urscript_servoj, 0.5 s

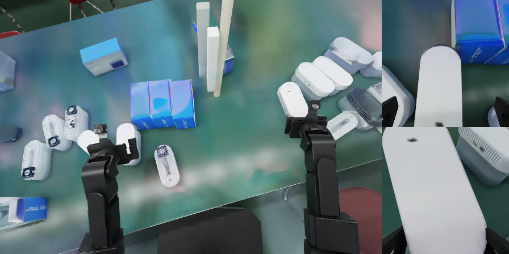R joints -18 15 2 -86 -9 0 53, 545 -304 104, 77 -9 -63, -2 -99 11, 73. L joints 5 -17 7 113 15 9 -76, 422 328 154, 67 9 -74, 16 -99 2, 99. Camera 267 41 763, 33 7 -94, 4 -100 -6
servoj([-0.3087, 0.2639, 0.0340, -1.4974, -0.1518, -0.0053, 0.9208]) # right
rq_move(69) # right
servoj([0.0868, -0.2958, 0.1273, 1.9636, 0.2621, 0.1498, -1.3279]) # left
rq_move(2) # left

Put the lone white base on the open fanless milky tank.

servoj([-0.4046, 0.0599, -0.0194, -1.4921, 0.2977, -0.5144, 1.2478]) # right
rq_move(172) # right
servoj([0.0828, -0.3391, 0.1060, 1.9287, 0.2863, 0.1594, -1.3181]) # left
